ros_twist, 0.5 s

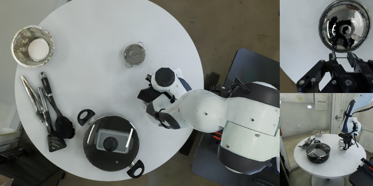R 454 -29 69, 0 1 -100, 99 -10 0, 33. Camera 486 94 1393, 3 -4 -100, -93 -38 -1

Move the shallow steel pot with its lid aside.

twist: {linear: {x: -0.001, y: -0.001, z: -0.023}, angular: {x: 0.00, y: 0.01, z: 0.00}}
gripper: {position: 0.000}
